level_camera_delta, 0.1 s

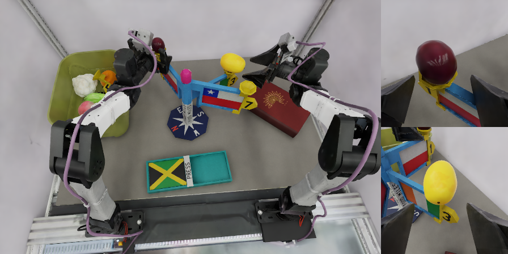R 211 549 518, -91 -1 42, 42 0 91, 83. L -124 555 592, 42 5 91, 91 -1 -42, 88. Camera 816, -1 89 45, 100 1 0

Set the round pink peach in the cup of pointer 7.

R500500500500500500501 L471492462498497501501
